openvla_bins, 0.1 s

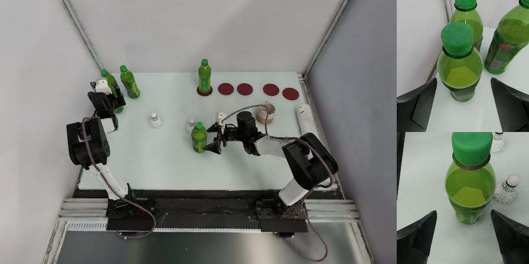R 38 30 941, -95 1 33, 17 -83 52, 86. L -428 -171 1054, -27 -69 67, 96 -25 13, 85. Camera 939, -2 -51 -86

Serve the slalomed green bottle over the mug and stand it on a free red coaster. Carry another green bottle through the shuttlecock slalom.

125 128 129 128 128 127 254 127 125 131 128 128 128 254
